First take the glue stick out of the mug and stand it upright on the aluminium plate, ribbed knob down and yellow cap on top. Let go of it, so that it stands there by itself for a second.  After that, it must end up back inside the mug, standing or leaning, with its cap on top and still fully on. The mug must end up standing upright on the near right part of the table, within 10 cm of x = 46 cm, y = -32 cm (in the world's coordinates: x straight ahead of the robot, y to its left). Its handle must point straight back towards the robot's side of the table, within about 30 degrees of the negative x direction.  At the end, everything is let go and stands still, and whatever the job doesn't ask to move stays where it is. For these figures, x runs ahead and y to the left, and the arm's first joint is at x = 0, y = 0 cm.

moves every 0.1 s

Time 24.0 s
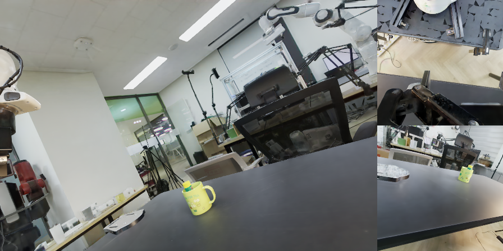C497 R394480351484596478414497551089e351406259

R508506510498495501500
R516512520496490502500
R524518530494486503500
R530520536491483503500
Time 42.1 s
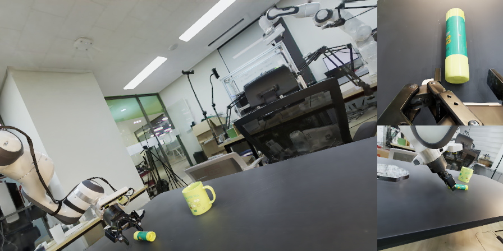C497 R411568437554567450434497425064e368454371

R514500497499501495500
R511502497499501496500
R507503498
R504502499
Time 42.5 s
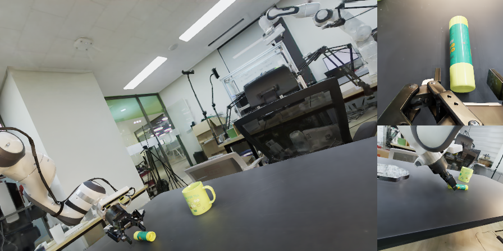C497 R414568436557564449434499425064e368456371

hold
hold
R498499500
R498499500
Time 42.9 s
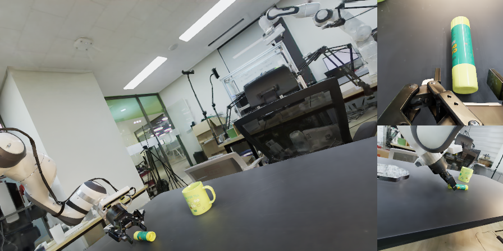C497 R414568436557564449434499425064e368456371

R498500499
hold
hold
hold
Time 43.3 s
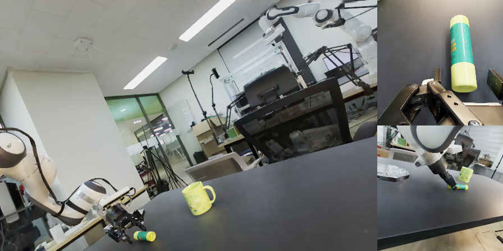C497 R414568436557564449434499425064e368456371

hold
R500499499500500500460
R500499499500500500460
R499499499500500500460
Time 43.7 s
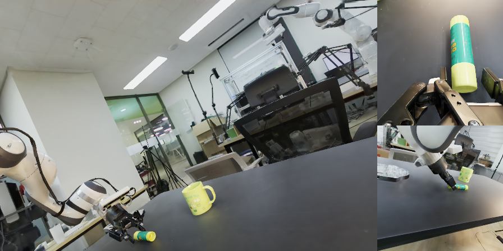C497 R414568436557564449434499425045e368456371

R499499499500500500460
R499499499500500500461
R500499499500500500471
R499490502503502503471
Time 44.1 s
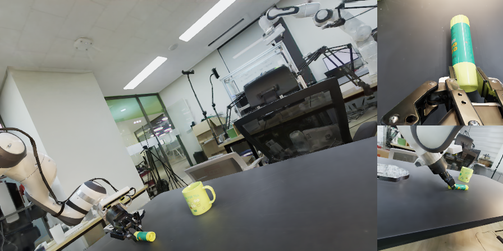C497 R414568436557565449434499425030e369455371

R497480504506504507471
R495468507511506512490
R493460508514508516490
R490457510517510519490
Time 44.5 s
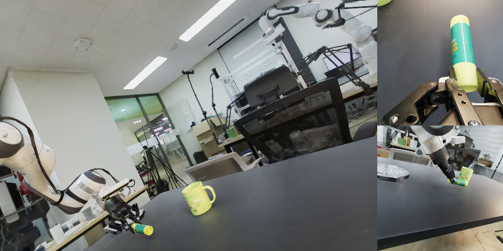C497 R414559440549573452430500429030e372448368

R488456510518510520490
R484462516519509520490
R481468520520509520490
R478476527520508519490
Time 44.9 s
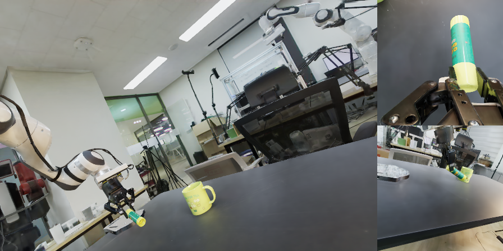C497 R410547446531588463423501437030e378435362

R476482533520508518490
R482491525515505514490
R482492528515506513490
R481491532517506514490
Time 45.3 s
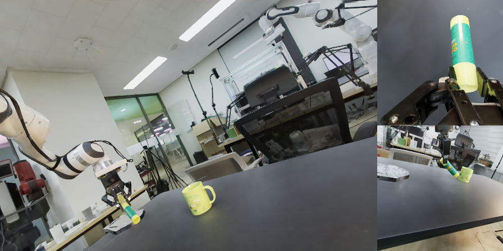C497 R405542455517596477418500442030e381430359

R484493526514505511490
R484489529515506511490
R483487532517507512490
R486490526514506510490
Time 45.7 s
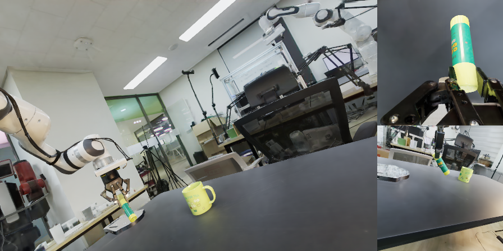C497 R400538464506599490416500446030e383429358

R486489528516507510490
R484488532518509511490
R482489537521510512490
R482491538523511513490
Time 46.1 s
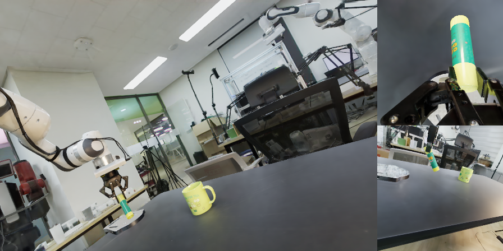C497 R395534474496600508412500453030e384428357

R484496536523511512490
R486501533523511511490
R488504531523511510490
R489506530523510510490
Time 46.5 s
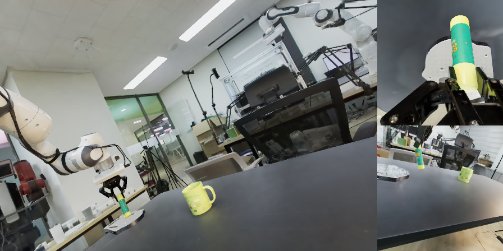C497 R389534485487594531407500462030e386427356

R495506521517507507490
R498507520516506505490
R501507520515506504490
R501507520515506504490
